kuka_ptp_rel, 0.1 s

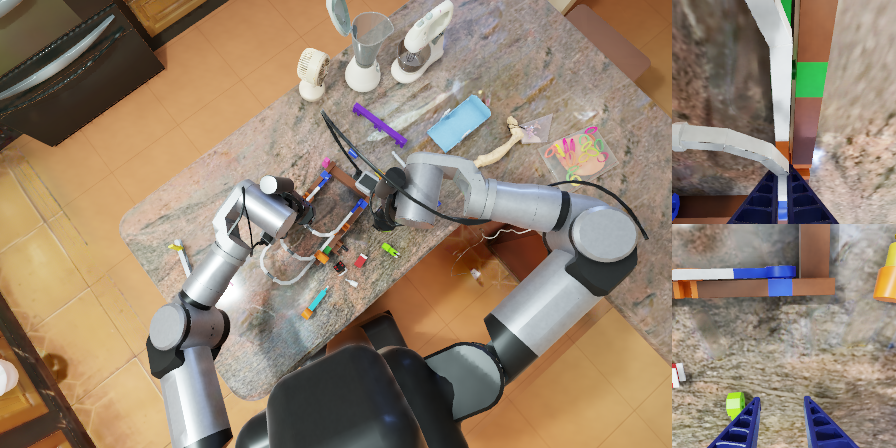R joints -82 -92 71 -122 -96 75 -63, 323 -276 108, 12 7 -99, 43 -90 -1, 29. L joints -82 18 -54 -65 68 77 -86, 454 -101 48, 13 -26 -96, 90 44 0, 8. Camera 223 -84 960, 15 -7 -99, -43 -90 0

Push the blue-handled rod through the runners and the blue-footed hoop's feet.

R: PTP_REL {A1 1.06, A2 -1.20, A3 0.60, A4 1.69, A5 -0.36, A6 -0.19, A7 -1.74}
R: GRIP(30.3)
L: GRIP(0.0)
